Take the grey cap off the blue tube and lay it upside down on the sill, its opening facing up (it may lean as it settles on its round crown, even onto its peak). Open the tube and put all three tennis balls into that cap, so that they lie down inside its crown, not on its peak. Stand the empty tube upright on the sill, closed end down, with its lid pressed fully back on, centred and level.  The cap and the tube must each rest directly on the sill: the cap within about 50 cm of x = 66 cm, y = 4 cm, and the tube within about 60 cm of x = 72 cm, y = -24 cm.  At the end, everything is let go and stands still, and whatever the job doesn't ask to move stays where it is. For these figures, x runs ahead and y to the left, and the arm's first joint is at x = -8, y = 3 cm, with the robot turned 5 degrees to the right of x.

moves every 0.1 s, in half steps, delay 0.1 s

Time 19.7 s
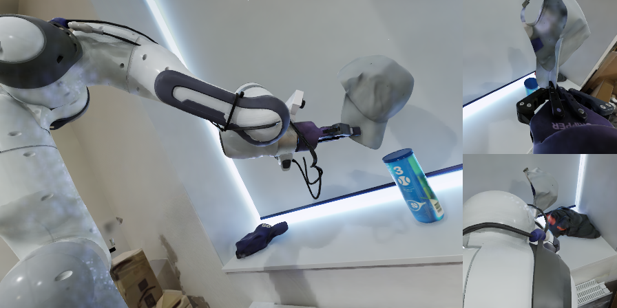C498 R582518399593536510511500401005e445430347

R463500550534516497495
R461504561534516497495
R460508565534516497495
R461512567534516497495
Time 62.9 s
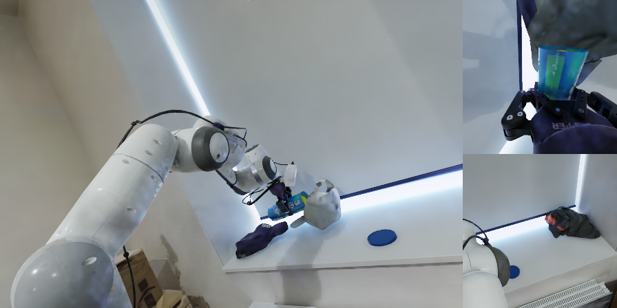C498 R540579511511594534445534424076e482480390

R523504483522500526490
R509498492519500525490
R496492499517498521490
R492488502514498520490
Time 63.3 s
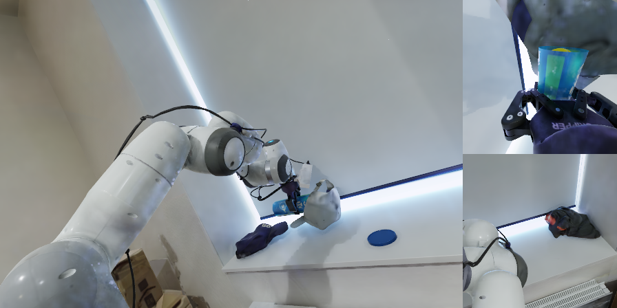C498 R545579508499590544440535428076e489484383

R494486499512498518490
R495484497509498516490
R500480490510498518490
R503478487510498520490
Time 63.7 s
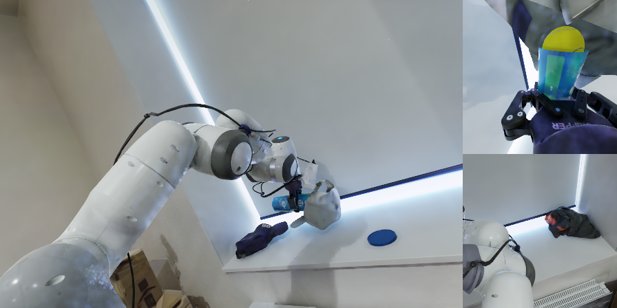C498 R546576508493586551437536431076e492486379

R505474483511496524490
R504472481511496524490
R504474481511494522490
R501476484511494522490
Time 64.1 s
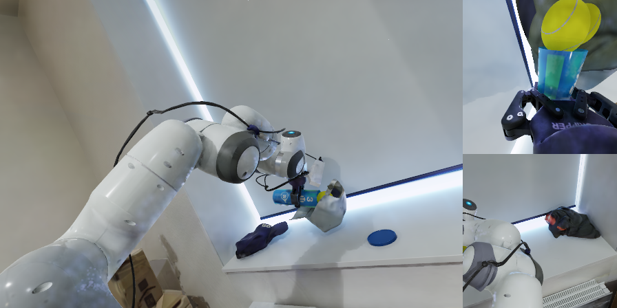C498 R550570506485580558433535435076e495487374

R492488489505494515490
R485500495500494512490
R478510500497494507490
R474512501495494505490
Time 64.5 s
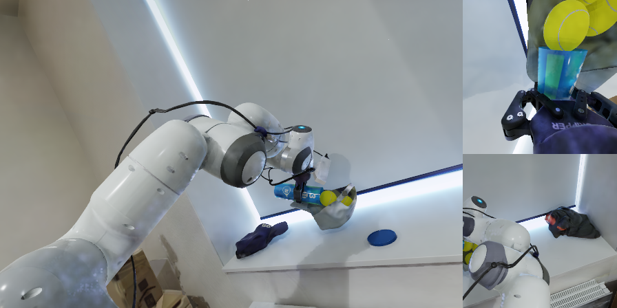C498 R552568505481576562431534436076e497488371

R476512501495494505490
R477512499495494503490
R483510497495496503490
R489506498
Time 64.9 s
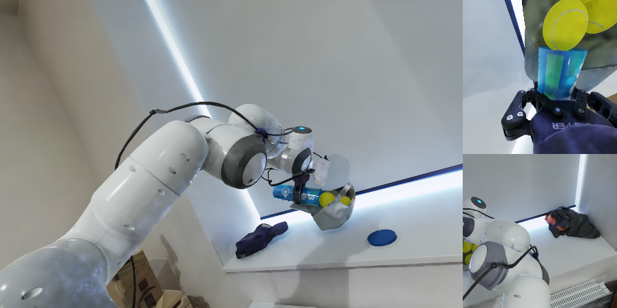C498 R549569505478577560432532435076e497489371

R496504499
hold
R504502497
R505502497
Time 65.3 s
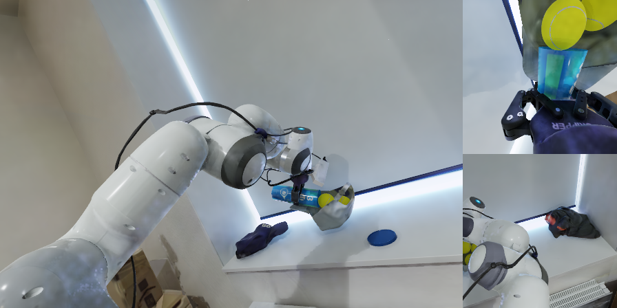C498 R548569505477577560432532434076e497489372

R504502497
R504502497
R502502498
hold
hold
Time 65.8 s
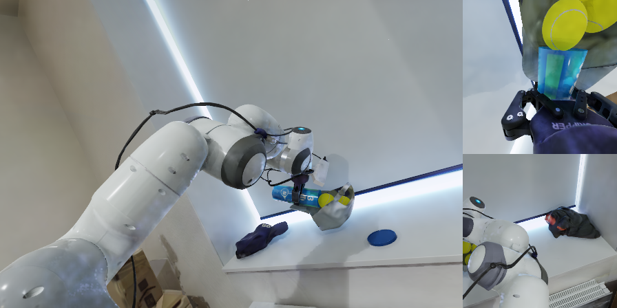C498 R549569505478577559432532434076e497489372

hold
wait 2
R489474515494500493490
R475450530489500486490
R474430532478500472490
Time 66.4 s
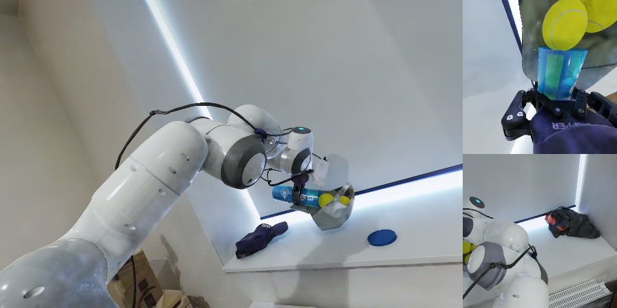C498 R548568506478578559432531434076e495487374

R479418525470500461490
R498422490464500454490
R515432456462500453490
R534452417462500455490
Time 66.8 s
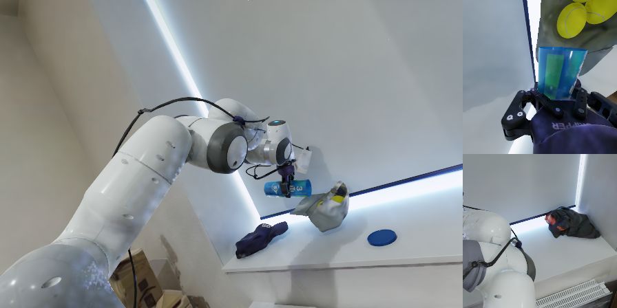C498 R546556511494587548438535429076e489478379

R543470393463500459490
R536486397468500466490
R529494394469500470490
R523496395470500472490
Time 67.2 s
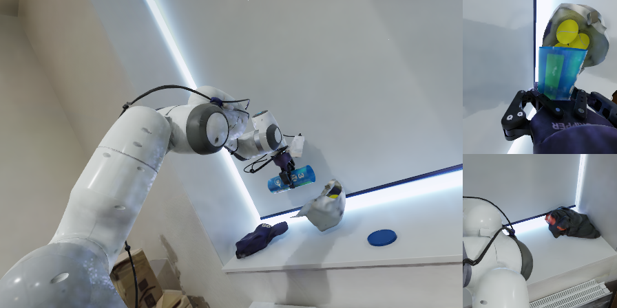C498 R554550500511593536444535425076e484468378

R521494396472498471490
R523492393472498471490
R523490391472498471490
R523490391474498471490
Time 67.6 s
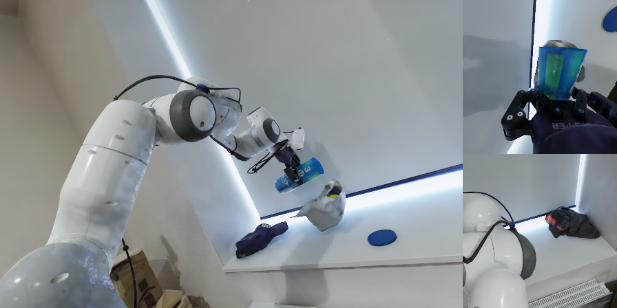C498 R561548487524594524448533421076e481461375

R507496417479498478490
R506498419481496477490
R510500418481496477490
R516500411478496474490
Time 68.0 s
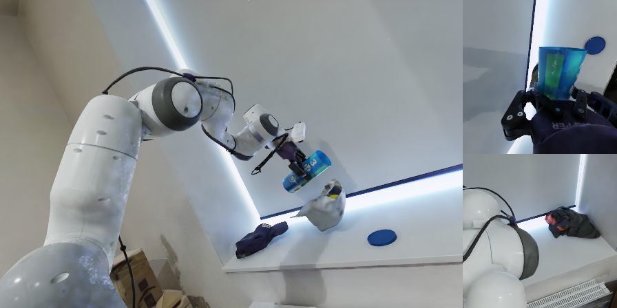C498 R567545474534593514450530419076e477455372

R508502431484496481490
R508502431485494478490
R510502429485494477490
R516502419483492475490
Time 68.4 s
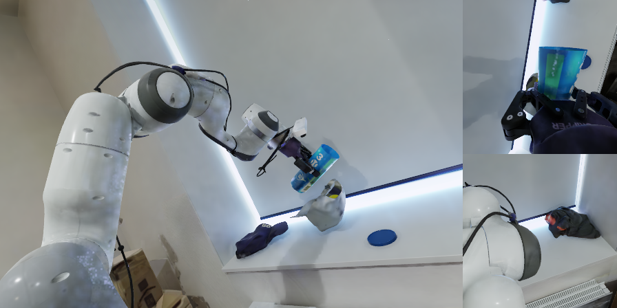C498 R572543463543590506453528417076e474451370

R505506436486492480490
R505506436486492480490
R509506433483492477490
R513508424481492475490
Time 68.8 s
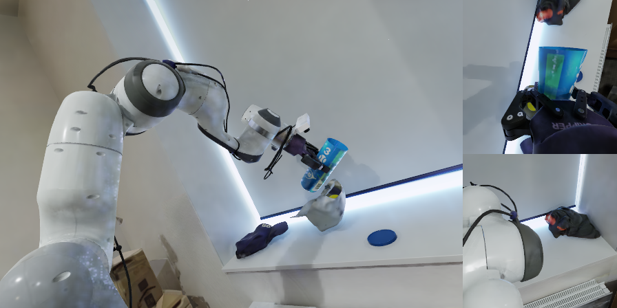C498 R578542452552585498455526414076e472448368

R502512442486492480490
R504514442486492480490
R508516437483490479490
R514516430481490475490
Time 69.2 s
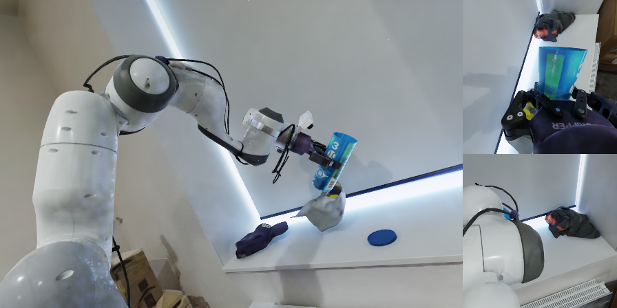C498 R584541441562578490457523412076e470447367

R502520449486490482490
R502524449484490483490
R505526446482490481490
R510528441479490478490
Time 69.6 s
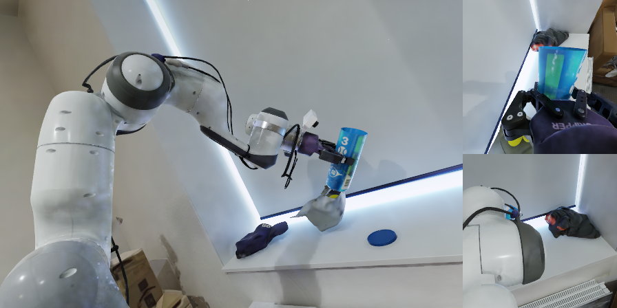C498 R590540431570569483460519411076e470446366

R515534434479490476490
R519540431476492474490
R516544438477492476490
R517554441475492477490
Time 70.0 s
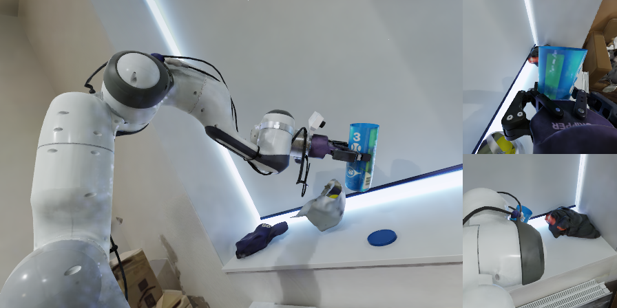C498 R597541418580556477463515409076e470446366

R521564445475492477490
R521568453475492479490
R523576452477492478490e527538533
R527580454477492478490e532544536
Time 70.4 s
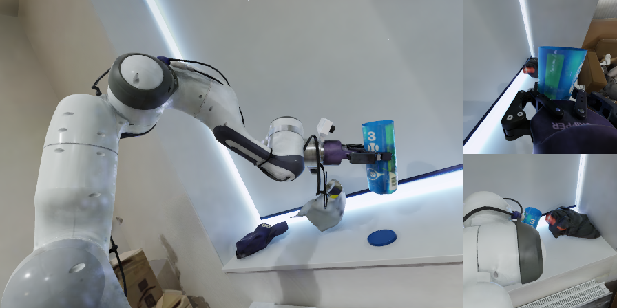C498 R603544407586542471464510407076e472449368

R529582453477492478490
R517572474481492486490
R518582478483492487490
R522588479483492487490
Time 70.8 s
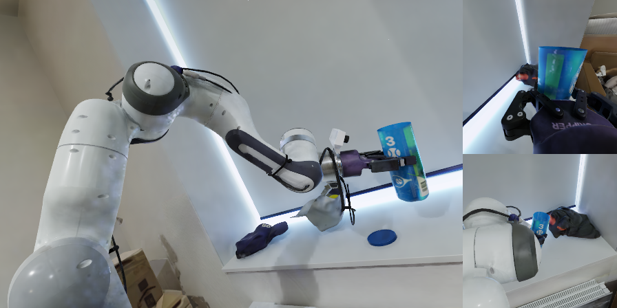C498 R609550398590529467464505407076e476454372

R526594476483492487490
R522592485486492491490
R514594497491492496490
R506592509494490499490
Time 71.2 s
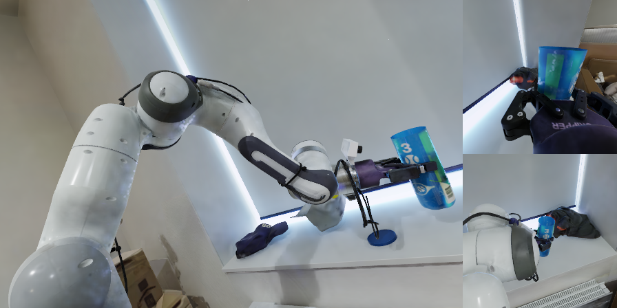C498 R613557391592520465464502407076e480460374

R499588515494490501490
R497584515494490501490
R495578515496492503490
R493574516496492503490
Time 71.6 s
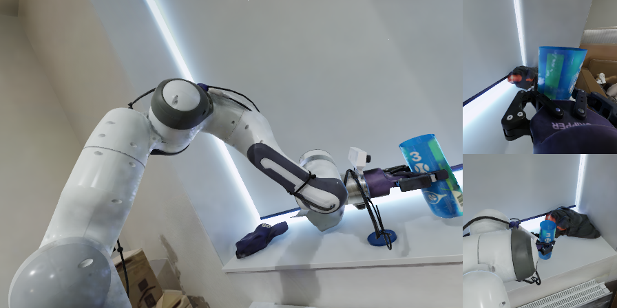C498 R615563391592517465464502407076e483465376

R493570516496492503490
R491568514496490503490
R491568514497490505490
R490568512497492505490
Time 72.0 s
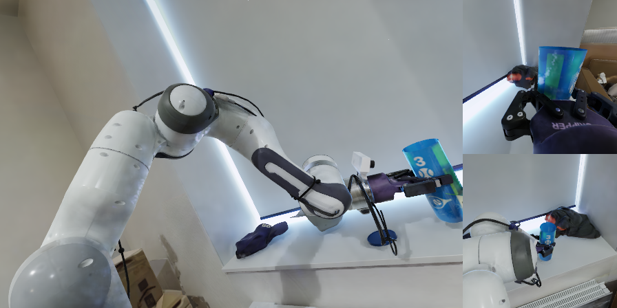C498 R615566391592516465464502407076e484467377

R488562513497492505490
R487556515497492505490
R487552515497492507490
R485550515497492507490
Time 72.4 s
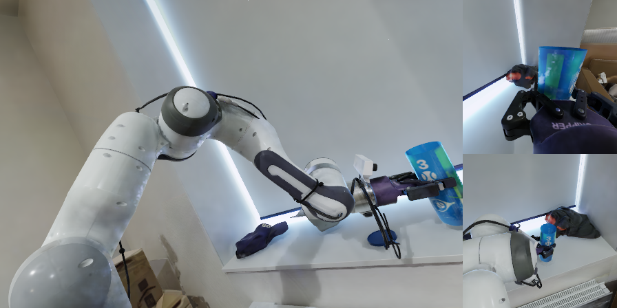C498 R616567390592515465464502407076e485469378

R485550515497492507490
R484550513497492507490
R484548513497492507490
R487536509499494506490
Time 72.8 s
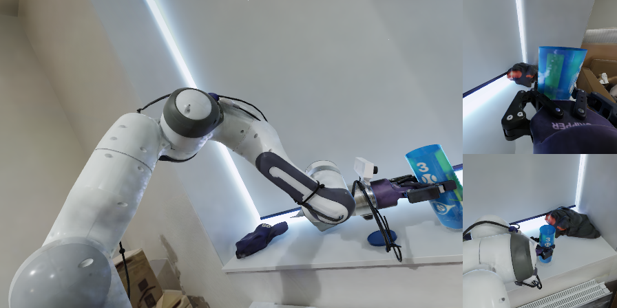C498 R615571392593516467467500406076e485470378

R493518506
R496502501
hold
R498502498
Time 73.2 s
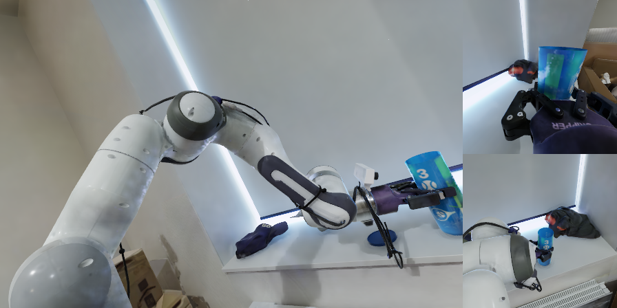C498 R614573393593516468468499405076e486471379

R498502498
R498502498
R498502498
R496502499
